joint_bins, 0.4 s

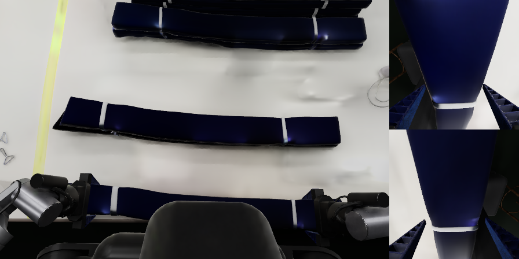R joints 46 -65 -16 -127 -73 64 6, 95 -382 58, 0 14 -99, -100 -2 0, 103. L joints 33 78 -1 -133 67 60 -28, 138 332 59, 0 -13 -99, 100 -4 0, 102. Camera 159 -9 1003, 24 0 -97, 1 -100 0

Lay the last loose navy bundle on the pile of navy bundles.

119 130 142 131 143 126 135 255 116 120 112 133 115 131 125 255
